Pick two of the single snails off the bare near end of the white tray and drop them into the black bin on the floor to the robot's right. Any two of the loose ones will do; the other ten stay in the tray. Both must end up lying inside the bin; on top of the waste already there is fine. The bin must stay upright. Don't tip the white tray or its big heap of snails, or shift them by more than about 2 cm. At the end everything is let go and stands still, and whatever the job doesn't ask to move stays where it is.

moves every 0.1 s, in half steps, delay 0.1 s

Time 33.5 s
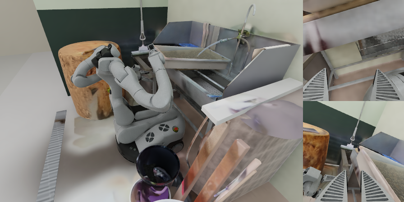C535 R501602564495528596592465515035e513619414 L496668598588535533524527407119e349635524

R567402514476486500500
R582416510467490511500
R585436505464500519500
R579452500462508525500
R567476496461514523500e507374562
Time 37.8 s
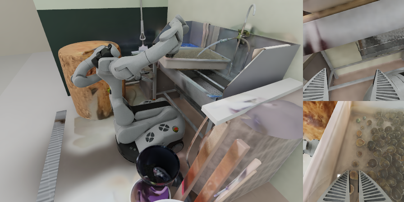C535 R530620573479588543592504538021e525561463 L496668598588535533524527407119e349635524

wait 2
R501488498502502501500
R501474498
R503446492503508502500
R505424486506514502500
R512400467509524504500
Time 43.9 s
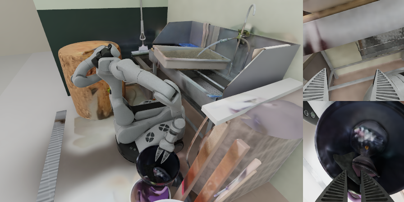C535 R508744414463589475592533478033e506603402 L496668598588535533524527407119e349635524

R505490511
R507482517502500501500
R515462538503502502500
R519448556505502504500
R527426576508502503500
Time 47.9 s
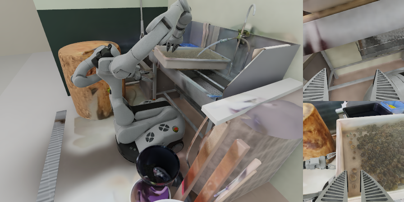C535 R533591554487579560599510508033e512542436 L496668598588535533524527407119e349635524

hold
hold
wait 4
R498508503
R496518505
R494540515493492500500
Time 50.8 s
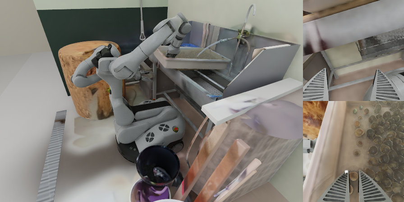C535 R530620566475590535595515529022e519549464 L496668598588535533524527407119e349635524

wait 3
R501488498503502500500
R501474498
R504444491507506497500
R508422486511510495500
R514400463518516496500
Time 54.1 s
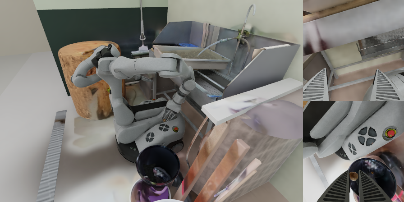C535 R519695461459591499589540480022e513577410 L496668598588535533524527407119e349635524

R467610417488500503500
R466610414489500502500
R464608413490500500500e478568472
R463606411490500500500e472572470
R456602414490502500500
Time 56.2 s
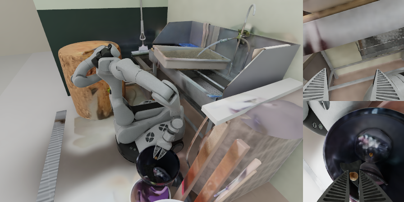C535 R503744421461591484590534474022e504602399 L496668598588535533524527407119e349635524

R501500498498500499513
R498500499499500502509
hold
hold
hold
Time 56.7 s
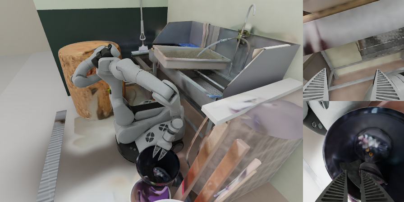C535 R504744420461591484590534474032e504602400 L496668598588535533524527407119e349635524

R502490501500500500534
R502482501499500502534
R504458501494500505520
R507440500490500507505
R508418503487500508500
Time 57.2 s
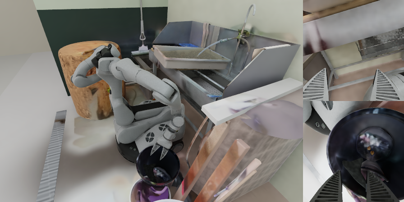C535 R503739421458589482589536473064e505600400 L496668598588535533524527407119e349635524

R509406501486500509500
R512412501488500506500
R512424501489500505500e512470511
R506448502492500501500
R508468499494500501500
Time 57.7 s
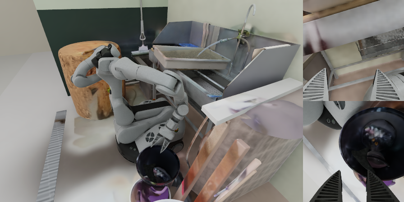C535 R504719421452584474586540468065e509593404 L496668598588535533524527407119e349635524

R506484499
R506492499
R504496498
R504498498
hold
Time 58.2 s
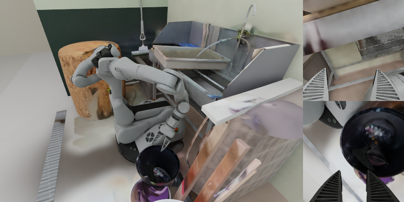C535 R504717422451583472586540468065e510592404 L496668598588535533524527407119e349635524

hold
hold
hold
hold
hold
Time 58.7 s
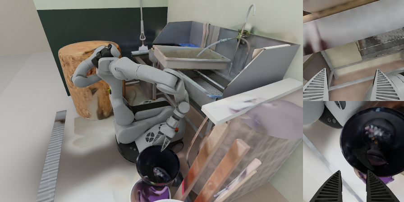C535 R504717421451583472586540468065e510592404 L496668598588535533524527407119e349635524

hold
hold
hold
hold
hold
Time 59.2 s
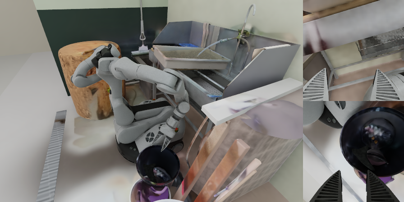C535 R504716421451583472586539467065e510592404 L496668598588535533524527407119e349635524

done
